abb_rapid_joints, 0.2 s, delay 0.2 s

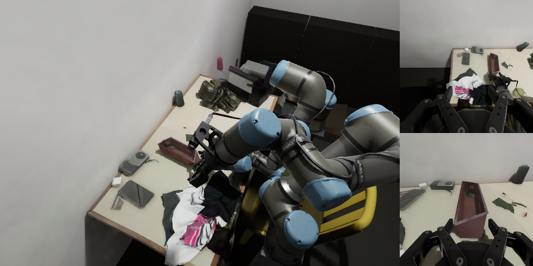R joints -16 -138 -96 -18 33 69, 530 177 40, 87 -8 -50, -9 -100 0, 88. L joints -46 -54 -109 -85 71 39, 378 445 441, 51 0 -86, 1 -100 0, 87. Camera 208 775 1050, 28 -58 -76, -90 -43 0
T_ROB_R: MoveAbsJ [-15.6,-137.6,-96.4,-18.1,33.0,69.1], vmax, fine, tool0;
T_ROB_R: g_MoveTo 87.6;
T_ROB_L: MoveAbsJ [-45.7,-53.7,-108.9,-84.9,71.3,39.5], vmax, fine, tool0;
T_ROB_L: g_MoveTo 87.3;

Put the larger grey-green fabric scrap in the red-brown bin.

T_ROB_R: MoveAbsJ [-14.7,-134.2,-97.6,-21.6,32.7,70.8], vmax, fine, tool0;
T_ROB_R: g_MoveTo 87.5;
